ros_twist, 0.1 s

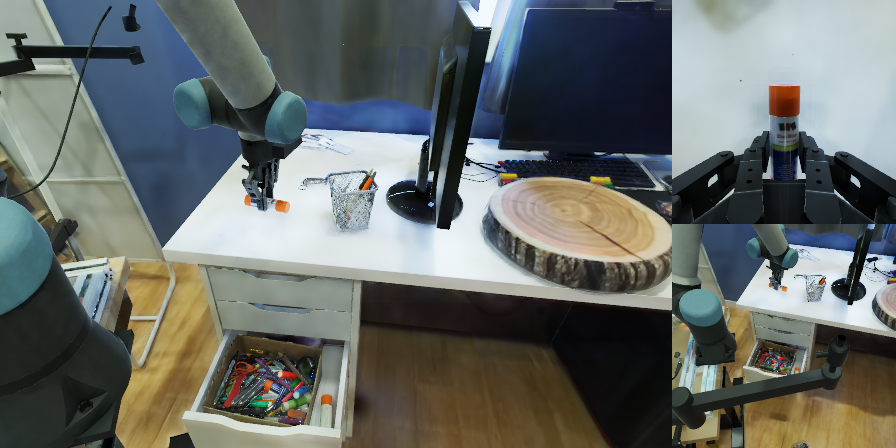R 283 422 56, 0 0 -100, -55 -83 0, 26. Camera 237 -313 490, 23 79 -57, 96 -27 1

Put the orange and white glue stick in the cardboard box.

twist: {linear: {x: 0.005, y: -0.018, z: 0.001}, angular: {x: -0.01, y: 0.00, z: -0.05}}
gripper: {position: 0.000}
